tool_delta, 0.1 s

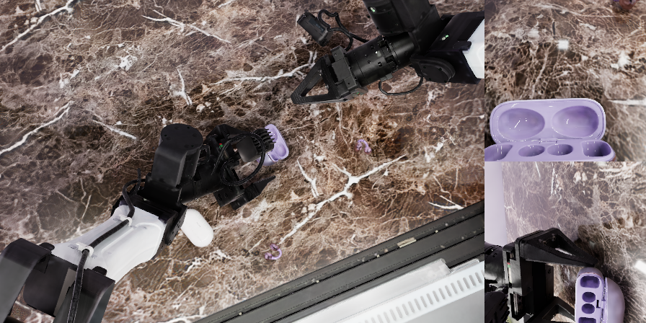R 89 664 229, -83 47 -30, 41 88 24, 24. L 21 739 147, 75 54 37, 45 0 -90, 82. Camera 753, 0 98 19, 100 0 0

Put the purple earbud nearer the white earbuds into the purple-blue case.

R512490501509494496501 L532505460501491496495
